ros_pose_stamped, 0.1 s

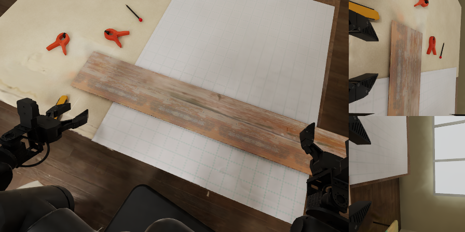R 591 -228 167, 96 14 -25, 14 -99 -1, 108. L 218 527 82, 77 16 -62, 22 -98 2, 70. Camera 142 56 792, 32 21 -92, 55 -84 0
right_pose: {position: {x: 0.5912, y: -0.2284, z: 0.1670}, orientation: {x: -0.790, y: -0.054, z: -0.609, w: 0.047}}
right_gripper: {position: 0.1078}
left_pose: {position: {x: 0.2184, y: 0.5273, z: 0.0819}, orientation: {x: -0.894, y: -0.105, z: -0.433, w: 0.038}}
left_gripper: {position: 0.0702}

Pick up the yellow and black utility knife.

left_pose: {position: {x: 0.2005, y: 0.5487, z: 0.0788}, orientation: {x: -0.899, y: -0.117, z: -0.420, w: 0.046}}
